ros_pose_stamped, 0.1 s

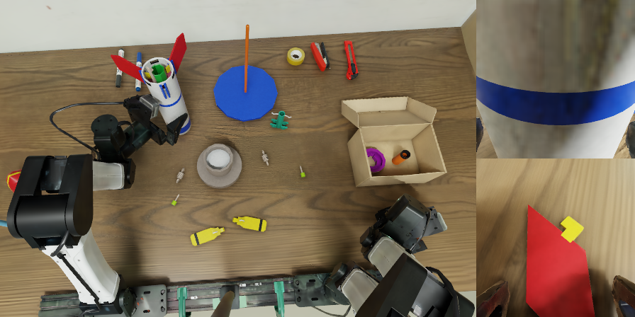R 134 -464 18, 18 -69 -70, -97 -24 -1, 68. L 470 131 115, 73 -67 -15, -68 -74 0, 93. Camera 54 -25 835, 34 -2 -94, -7 -100 0
right_pose: {position: {x: 0.1339, y: -0.4635, z: 0.0182}, orientation: {x: 0.724, y: -0.572, z: 0.306, w: 0.233}}
right_gripper: {position: 0.0680}
left_pose: {position: {x: 0.4705, y: 0.1308, z: 0.1150}, orientation: {x: 0.707, y: -0.276, z: 0.607, w: 0.235}}
left_gripper: {position: 0.0932}

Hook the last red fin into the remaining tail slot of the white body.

right_pose: {position: {x: 0.1350, y: -0.4664, z: 0.0135}, orientation: {x: 0.731, y: -0.565, z: 0.303, w: 0.231}}
right_gripper: {position: 0.0682}
left_pose: {position: {x: 0.4716, y: 0.1295, z: 0.1150}, orientation: {x: 0.709, y: -0.271, z: 0.606, w: 0.237}}
left_gripper: {position: 0.0944}
